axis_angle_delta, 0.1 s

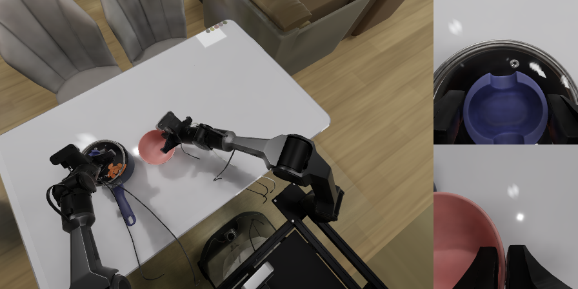R 516 -9 96, 66 37 -66, 39 -91 -11, 5. L 555 232 141, 65 -4 -76, -4 -100 2, 58. Camera 176 20 779, 27 -21 -94, -60 -80 1

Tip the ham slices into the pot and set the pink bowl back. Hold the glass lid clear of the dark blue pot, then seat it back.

right position: -0.1 -0.6 -3.3; rotation: 0.21 0.82 -0.53 7.5; gripper: 0.0
left position: 0.1 -0.4 -0.9; rotation: 0.40 -0.36 -0.84 1.0; gripper: 1.7
